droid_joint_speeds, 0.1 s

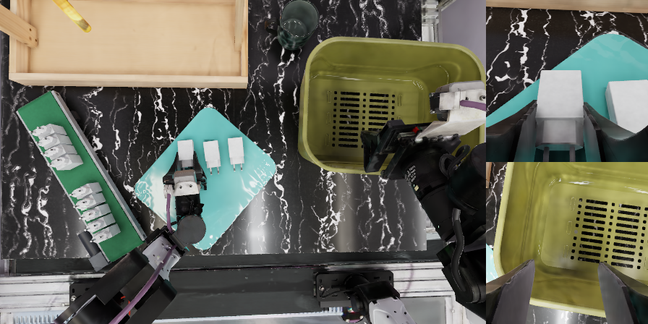R joints 9 77 79 -42 4 3, 363 -254 281, 78 6 -62, 8 -100 0, 57. L joints -49 123 27 82 -53 -10, 341 115 30, 99 8 -14, 8 -100 -2, 36. Camera 313 0 741, 1 -4 -100, -2 -100 4

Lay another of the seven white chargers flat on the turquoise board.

[0.00, 0.00, 0.00, 0.00, 0.00, 0.00, 0.36, 0.00, -0.02, 0.00, 0.00, 0.00, 0.00, 0.71]
